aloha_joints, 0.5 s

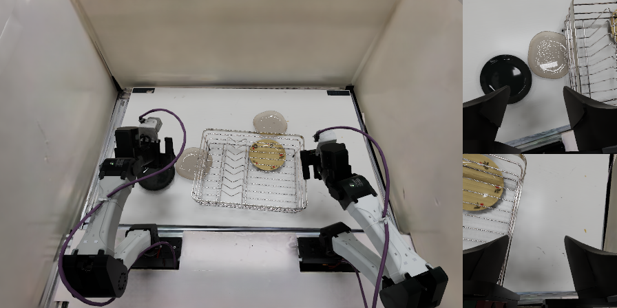R joints 19 45 39 -33 18 -1, 248 -278 168, 79 -6 -60, 9 -97 21, 85. L joints 1 55 50 -39 15 4, 268 266 185, 70 -25 -67, -22 -97 13, 85. Camera -172 21 943, 51 1 -86, 0 -100 -1
[0.024, 0.966, 0.875, -0.672, 0.260, 0.063, 1.00, 0.323, 0.792, 0.682, -0.580, 0.310, -0.018, 1.00]

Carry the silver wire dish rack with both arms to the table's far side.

[-0.514, 0.937, 0.825, -0.590, -0.307, -0.304, 1.00, 0.520, 0.763, 0.708, -0.682, 0.473, 0.329, 0.94]
